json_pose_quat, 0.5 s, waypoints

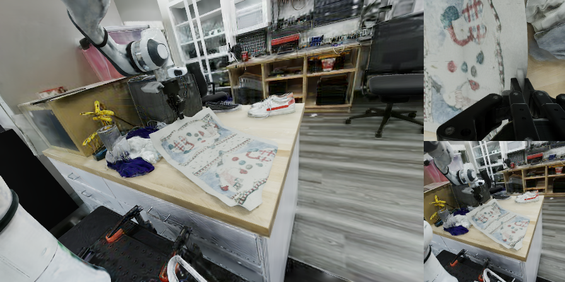R 620 181 137, 1 -2 -100, 33 94 -1, 9. Camera 55 -361 381, 72 51 -47, 47 -86 -21
{"arm": {"position": [0.620, 0.181, 0.137], "rotation": [0.007, 0.166, 0.986, -0.007], "gripper": 0.009}}

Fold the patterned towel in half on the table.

{"arm": {"position": [0.627, 0.184, 0.269], "rotation": [-0.004, 0.153, 0.988, 0.002], "gripper": 0.000}}
